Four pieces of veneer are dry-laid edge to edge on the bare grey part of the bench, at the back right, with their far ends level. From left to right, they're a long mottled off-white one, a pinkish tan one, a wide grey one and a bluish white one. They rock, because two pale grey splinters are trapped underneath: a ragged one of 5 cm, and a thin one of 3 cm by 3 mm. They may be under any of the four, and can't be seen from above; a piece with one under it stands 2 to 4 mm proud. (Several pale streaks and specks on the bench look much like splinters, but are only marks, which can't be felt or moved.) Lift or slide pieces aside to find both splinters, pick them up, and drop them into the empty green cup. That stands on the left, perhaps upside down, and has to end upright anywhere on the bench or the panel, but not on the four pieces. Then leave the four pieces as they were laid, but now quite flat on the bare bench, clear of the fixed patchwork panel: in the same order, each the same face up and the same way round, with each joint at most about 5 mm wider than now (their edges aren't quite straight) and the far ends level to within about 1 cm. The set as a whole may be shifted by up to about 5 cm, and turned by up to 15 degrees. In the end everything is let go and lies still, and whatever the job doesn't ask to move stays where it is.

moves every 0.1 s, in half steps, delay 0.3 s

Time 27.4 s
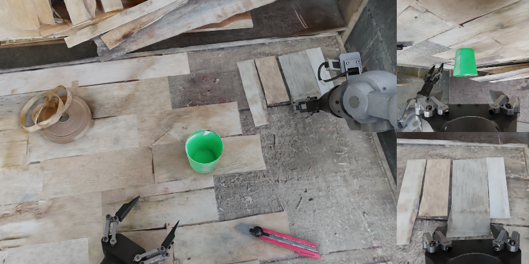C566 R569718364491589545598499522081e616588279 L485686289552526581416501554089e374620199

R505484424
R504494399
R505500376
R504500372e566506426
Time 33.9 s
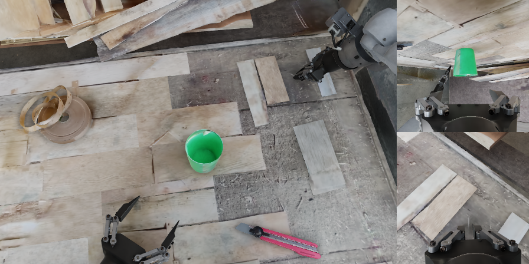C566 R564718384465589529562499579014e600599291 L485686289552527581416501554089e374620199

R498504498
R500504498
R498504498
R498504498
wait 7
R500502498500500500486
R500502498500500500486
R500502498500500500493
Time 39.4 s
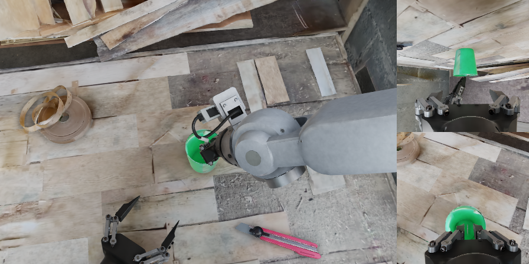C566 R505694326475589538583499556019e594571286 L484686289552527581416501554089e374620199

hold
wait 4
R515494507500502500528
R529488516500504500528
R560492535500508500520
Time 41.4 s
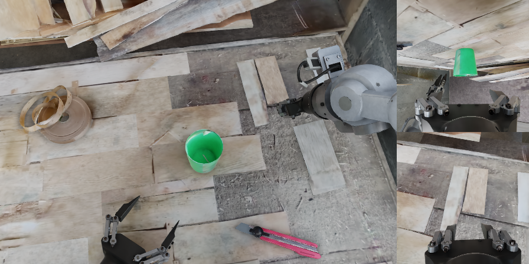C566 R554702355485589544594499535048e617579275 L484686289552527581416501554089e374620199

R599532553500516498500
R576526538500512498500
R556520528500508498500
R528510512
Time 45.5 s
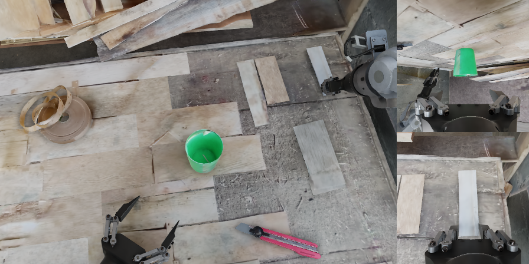C566 R581714374493589545598499518038e617589279 L484686289552527581416501554089e374620199

R460522496
R490528500
R497520504
R500504510
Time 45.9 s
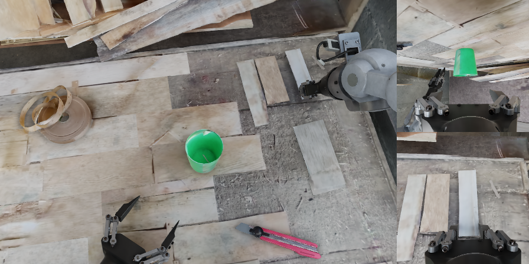C566 R568714370492589544598499520038e613588281 L484686289552527581416501554089e374620199

R500498510
R499498506
R499498506
R499498504
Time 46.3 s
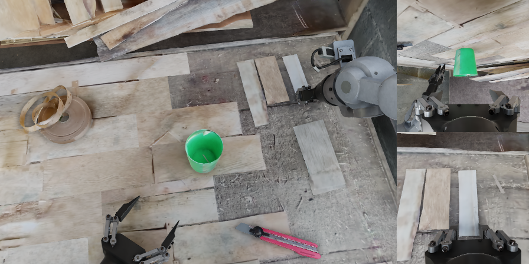C566 R567718370492589544598499520038e612590282 L484686289552527581416501554089e374620199

R499498504
R499498504
R499498504
hold
R500498502502498500514
R500498502502498500510
R502500498500500500507
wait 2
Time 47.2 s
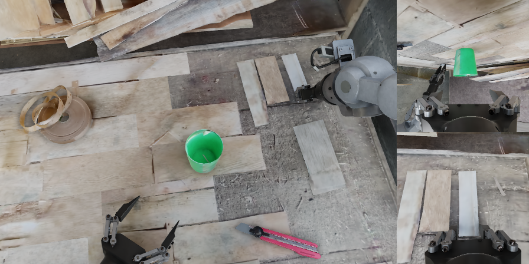C566 R567717371491589545598499521043e612590283 L484686289552527581416501554089e374620199

hold
R500490500
R500478500
R500472502
R500472502
R498484502
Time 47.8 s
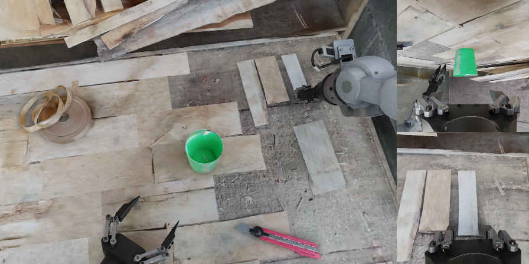C566 R567717370492589545598499521047e613590282 L484686289552527581416501554089e374620199

R500492502
hold
hold
R508492512500496500471
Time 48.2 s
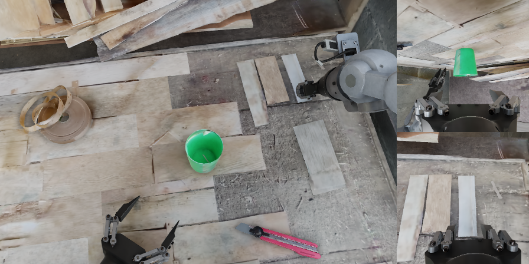C566 R567713371492589545598499521047e613587281 L484686289552527581416501554089e374620199

R516488524500490500471
R541486551502480500479
R553488568502472500494
R568500577502472498500
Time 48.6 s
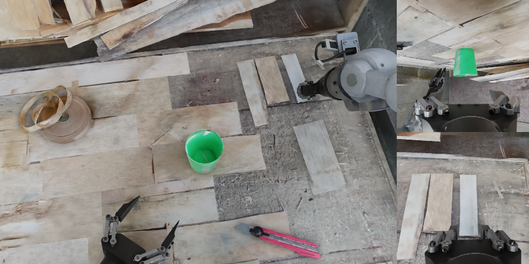C566 R567712371490589544597500523031e613587281 L484686289552527581416501554089e374620199

R568508577503472496500
R557512561501478496500
R544508546501486496500
R521504525502494498500
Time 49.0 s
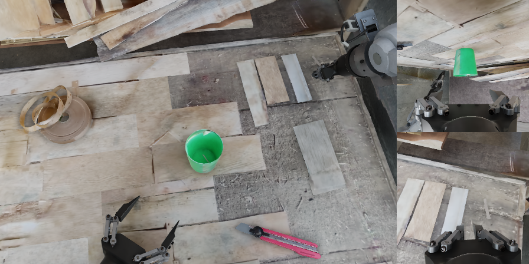C566 R575711383479589541590501544018e611590283 L484686289552527581416501554089e374620199

R512500511
R504502503e491496504
Re491496504
hold
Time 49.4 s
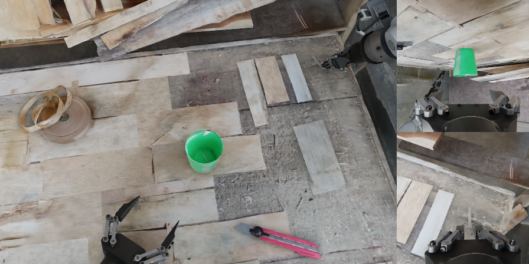C566 R582712390477589540586499551018e606595287 L484686289552527581416501554089e374620199

R501494504
R502496502
hold
hold
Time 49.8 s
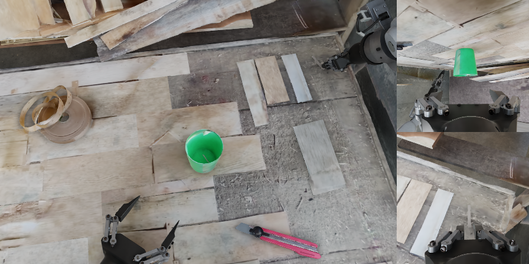C566 R582713390477589540586499551018e606595288 L484686289552527581416501554089e374620199

hold
hold
hold
R494508509
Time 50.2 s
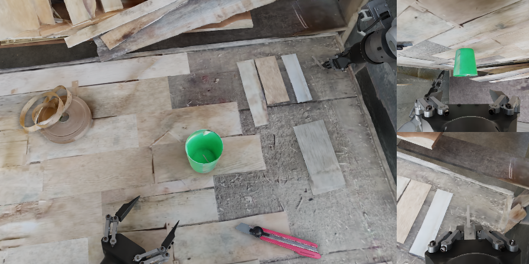C566 R582713390477589540586499551018e605595288 L484686289552527581416501554089e374620199

R490516520
R485526522
R487526522
R493520513
R499516504
R502514498
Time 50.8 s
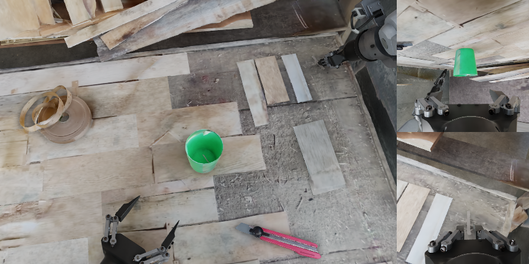C566 R580715394477589540586499552018e602599290 L484686289552527581416501554089e374620199

R498512498
R496508499
R496506499e491500504
R498506498
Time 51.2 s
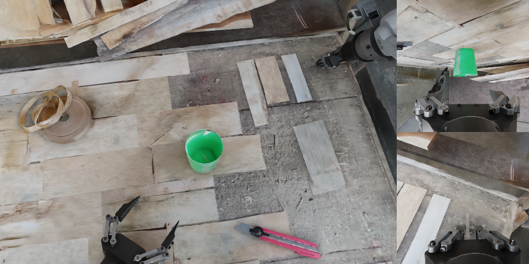C566 R580718395477589540586499551018e600602291 L484686289552527581416501554089e374620199

R503506496
R503506495
R501506494
R501504496
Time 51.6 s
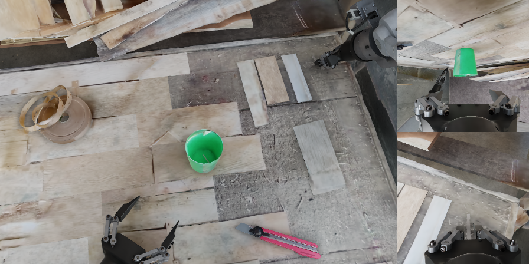C566 R579718396477588540586499551017e599602292 L484686289552527581416501554089e374620199

R501504496
R501504496
R501504496
R501504496
R501504496
R501504496
R501504496
R501504496
R501504496
R501504496498500500483
R501504496498500500483
R500502498500500500490
R500500500500500500495
R500500500500500500495
